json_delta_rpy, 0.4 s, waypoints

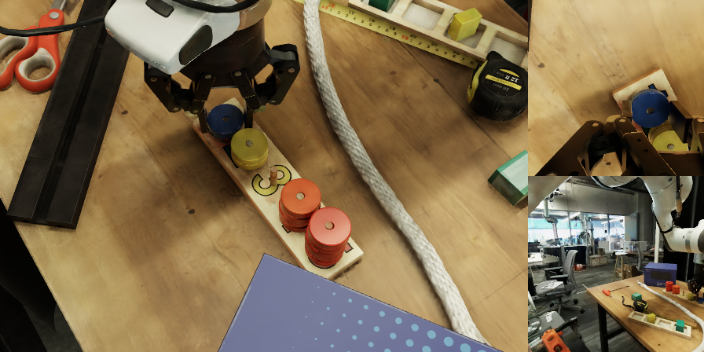R 706 -139 31, 1 0 -100, -81 58 -1, 36. Camera 911 149 571, -31 -35 -88, -75 66 0

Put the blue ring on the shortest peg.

{"arm": {"position": {"x": -0.4, "y": -0.6, "z": -3.1}, "rotation": {"roll": 0.3, "pitch": 1.1, "yaw": 0.0}, "grip": 0.00}}
